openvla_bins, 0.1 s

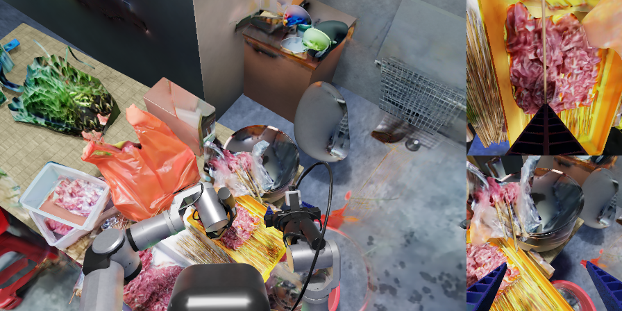R 167 158 1161, -13 -37 92, 99 -14 8, 103. L -19 241 1224, 13 36 92, 61 -76 21, 2. Camera 1313, -1 -49 -87

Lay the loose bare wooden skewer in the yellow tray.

128 128 128 128 128 128 255 134 127 136 129 129 127 0
